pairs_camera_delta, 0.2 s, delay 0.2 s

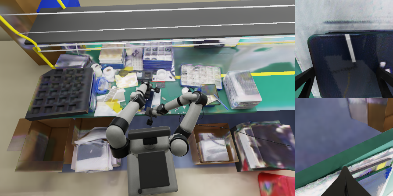R 3 138 1341, -39 27 88, -89 -34 -29, 0. L 0 -39 1424, 1 49 87, -23 85 -47, 90. Camera 1263, -2 -47 -88

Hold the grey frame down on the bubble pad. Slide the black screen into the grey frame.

R: position x=-3 y=-6 z=+0 rotation rx=+0.7 ry=-0.9 rz=-0.2 | L: position x=-3 y=+13 z=-2 rotation rx=-1.5 ry=-0.1 rz=-0.5 grip=-1
